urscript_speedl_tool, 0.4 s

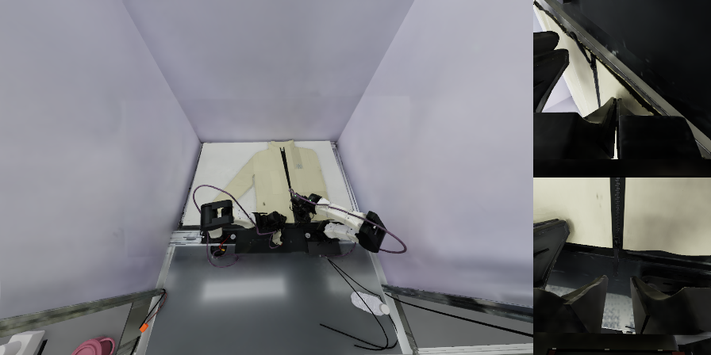R 183 899 220, -11 99 -1, 99 11 9, 29. L 106 931 252, 75 66 7, -65 75 -14, 0. Camera 959, -1 86 51, 100 1 0

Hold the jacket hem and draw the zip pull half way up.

speedl(in_tool([0.001, 0.001, 0.000, 0.00, 0.00, 0.00]), a=5) # right
rq_move(166) # right
speedl(in_tool([0.001, 0.029, 0.031, -0.06, 0.01, 0.01]), a=5) # left
rq_move(255) # left
